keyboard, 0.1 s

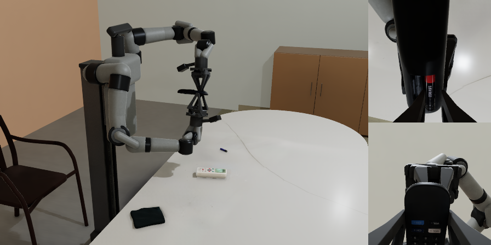R 68 494 1698, 12 -97 22, 44 25 86, 42. L 72 467 1715, -3 97 -25, 40 24 88, 16. Camera 822, 0 34 94, 100 0 0

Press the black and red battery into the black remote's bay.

R> x14 L> d2 r4 x1
